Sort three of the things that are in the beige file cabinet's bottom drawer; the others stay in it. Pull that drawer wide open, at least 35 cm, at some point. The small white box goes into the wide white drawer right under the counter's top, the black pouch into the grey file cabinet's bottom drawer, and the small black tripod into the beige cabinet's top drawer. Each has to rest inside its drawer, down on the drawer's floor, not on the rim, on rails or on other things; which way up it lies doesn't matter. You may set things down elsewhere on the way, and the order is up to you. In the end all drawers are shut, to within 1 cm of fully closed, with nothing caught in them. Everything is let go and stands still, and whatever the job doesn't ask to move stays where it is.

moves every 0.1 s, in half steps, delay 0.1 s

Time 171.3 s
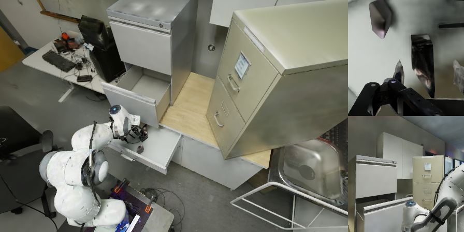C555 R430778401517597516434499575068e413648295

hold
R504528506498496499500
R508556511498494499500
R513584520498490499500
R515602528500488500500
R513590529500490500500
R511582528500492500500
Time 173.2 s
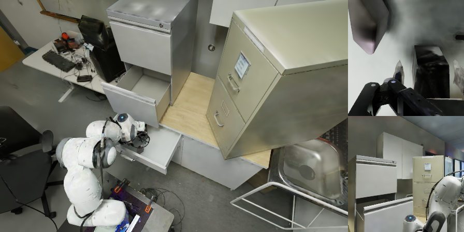C555 R433802403515597517429499570068e414656312

R508524524
R507518521
R505514521501498498460
R505514521501498498460
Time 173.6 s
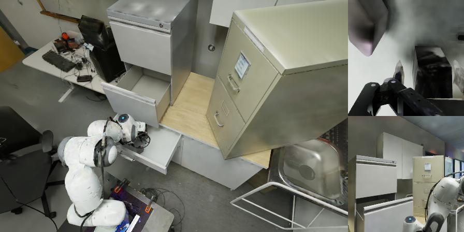C555 R434803404515597517429499570067e415657314

R504514520501498498460
R505514516501498498460
R504512511501498498460
R504510504500500500460
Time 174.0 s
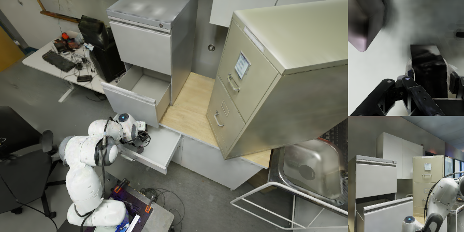C555 R434804406515597517428499569038e415658315

R502512501498500499464
R502512501498500499464
R500512500498500499464
R501512498
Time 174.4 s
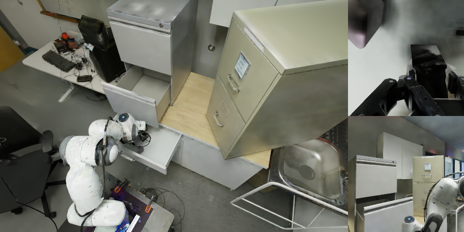C555 R434804407516597518428499569036e415658315

R501512498
R501512498
R501512498
R501512498
R501512498
R501512498
R501512498
R499512497
R500512496
R500512496
R500512496
R500512496
R500512496
R500512496
R500512496
R500512496
R499506493498508499490
R498502490498516499490
R497498487498522499490
R496494485498526499490
R494490481498526499490
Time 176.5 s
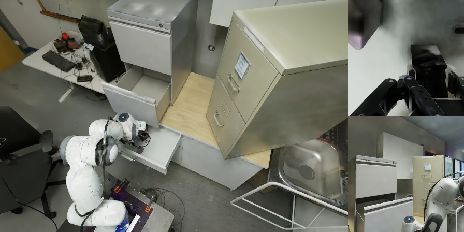C555 R434804407516597518431498572036e415658315

R491486478496528498490
R487478471496534498490
R485472463496540500490
R485472466496532500490
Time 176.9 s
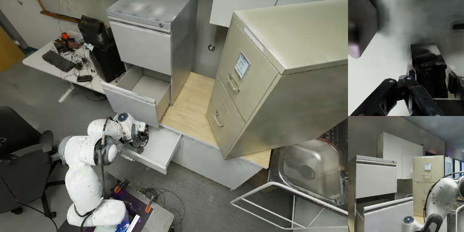C555 R434803406518597516440497580036e414658315

R488472470496522500490
R491472473496514498490
R494472475496510498490
R495472478496508498490
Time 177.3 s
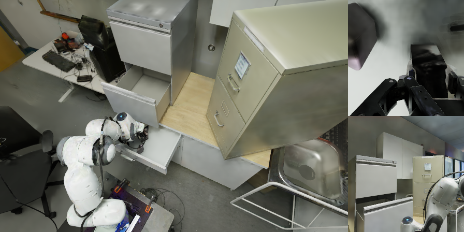C555 R433803405519597514448498585036e412658315

R495472478496508498490
R494472481
R495478484
R495486487
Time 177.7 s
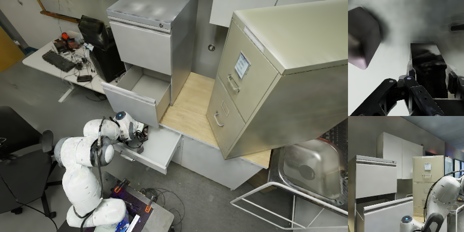C555 R433801404520597512450500587036e412657313

R500496491
R502502496
R502506501
R502506505
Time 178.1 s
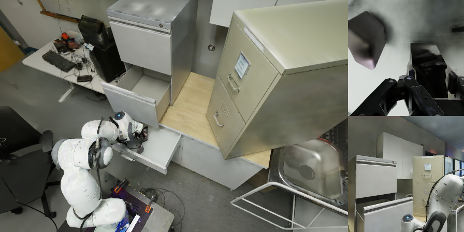C555 R432799402520597511451500587036e411655310

R501504507
R501504507
R501504507
R501504507
R501504507
R501504507
R498496499500512500490
R495488493500526500490
R492474485500536500490
R489458477500542500490
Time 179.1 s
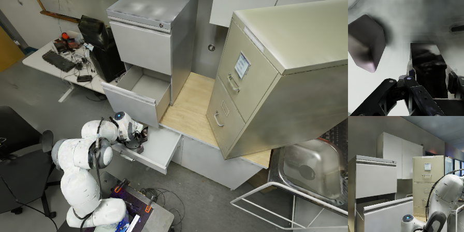C555 R432799401520597511457499590036e411655310

R488420470498546499490
R486384464498550499490
R485352466500546500490
R484332470501542503490
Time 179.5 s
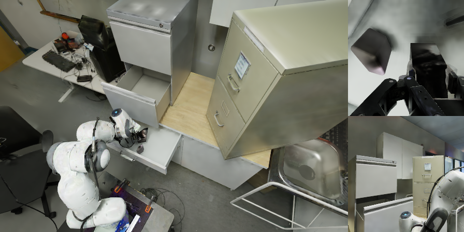C555 R431791399523597505479500598036e410652304

R484324474502530505490
R484324479503520508490
R482326482504514511490
R477332484503510513490
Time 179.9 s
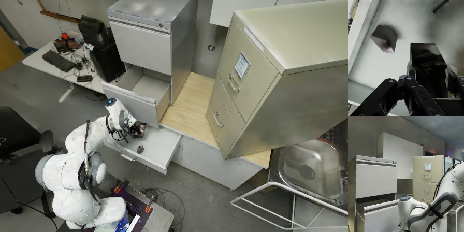C555 R430767398523597504493497600036e412646290

R472334484503508513490
R469336485503506513490
R469336485503504513490
R469336485504504515490
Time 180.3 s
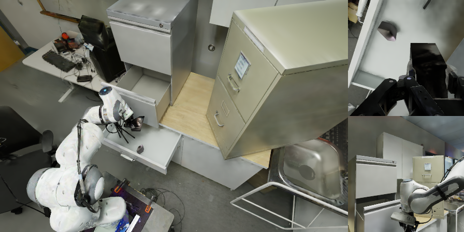C555 R429742397520598506499494600036e414644278

R470336488504502515490
R473338491504502515490
R477338497505500513490
R479338503505500513490
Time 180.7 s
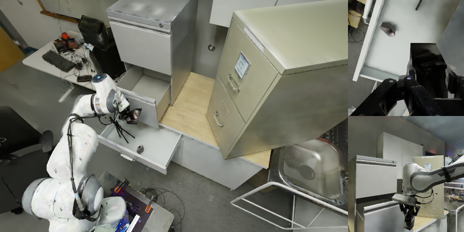C555 R428718396517598509504490599036e416643270

R481340511506500514490
R482340518506498514490
R489342528506498514490
R495344538506498514490
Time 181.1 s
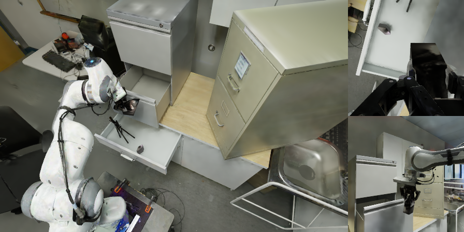C555 R428694397513598514508485599036e416643269

R508362569506500514490
R521378597509500513490
R528420616506498510490
R529454621505498509490
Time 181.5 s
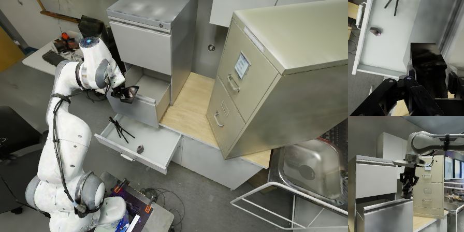C555 R431673403508598521513479597036e415644277

R529478621503496508490
R519488596502496505490
R518502589502494505490
R517512588501494507490
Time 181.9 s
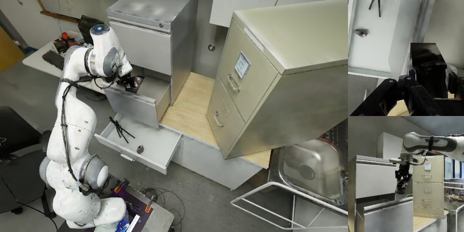C555 R436669418506597523516476596036e414647293

R519520592502496510490
R517518575501494507490
R516534572501494507490
R511546568498494508490
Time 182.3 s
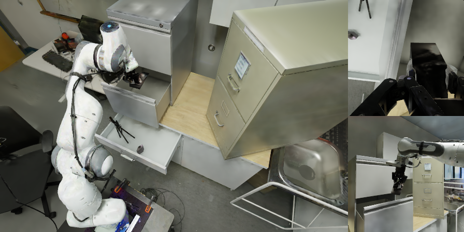C555 R440673429505597524519476595036e415652305

R510558570499494511490
R508548557500494509490
R506556556499494511490
R503560557499494511490
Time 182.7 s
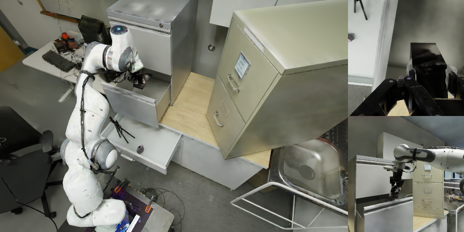C555 R443682436502598521521479595036e417657313

R503568562498494513490
R502556555499494511490
R501564552499494511490
R497570547498494513490e522540542
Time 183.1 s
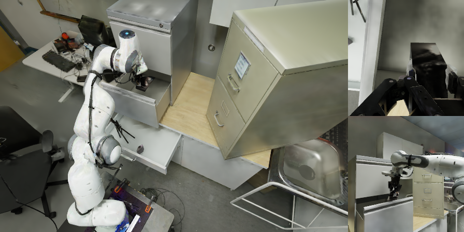C555 R445692441499598518523482596036e418662319

R495578547497494514490
R493560541500494513490
R491566536498496513490
R487570531497496514490
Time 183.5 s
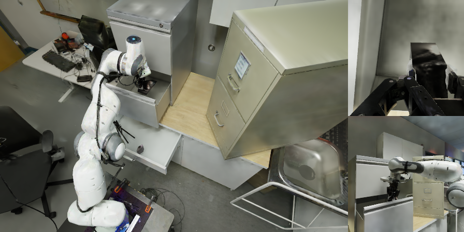C555 R445703445496599514524487596036e420666324

R482580527495498515490
R483566525496498513490
R481572520495498515490
R478576514492500516490
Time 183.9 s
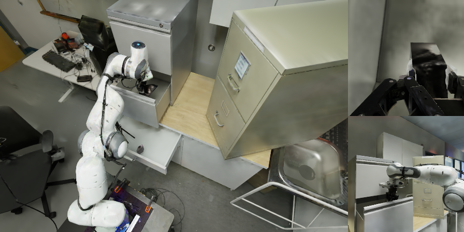C555 R445714446493599509524493597036e421670328

R475584510491500518490
R477568506492500516490
R480572499489500517490
R483576494489500517490
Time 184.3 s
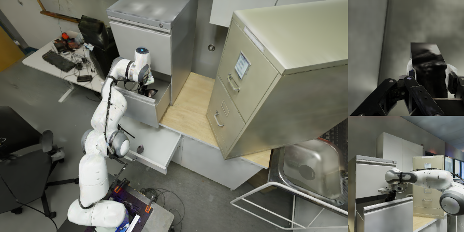C555 R444726447489599503525500597036e422674331

R484582488487502518490
R484566488489502517490
R484560488489500517490
R483552489492500516490
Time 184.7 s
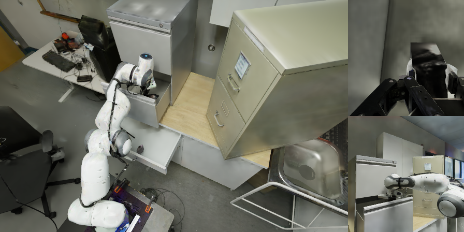C555 R445738446486599497526507596036e423678333

R482540491493500514490
R484536492495498515490
R485532495496498513490
R484528497496498513490
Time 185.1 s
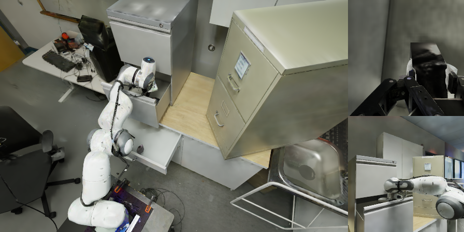C555 R445745445484598493527511596036e424680335

R484520497498498513490
R483516498498498513490
R482514500498498513490
R484514501498498513490
